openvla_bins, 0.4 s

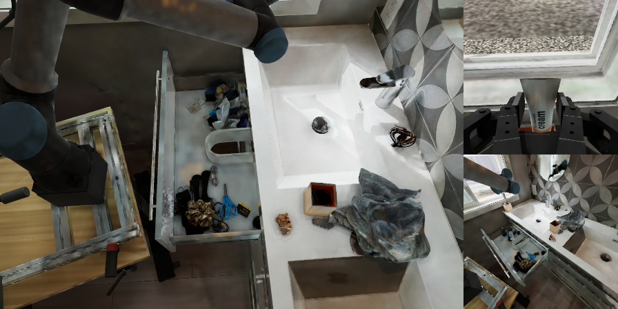R 117 -530 913, -3 -47 88, 100 -1 3, 34. Camera 794, 0 -45 -89

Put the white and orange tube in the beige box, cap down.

129 148 167 128 128 128 1
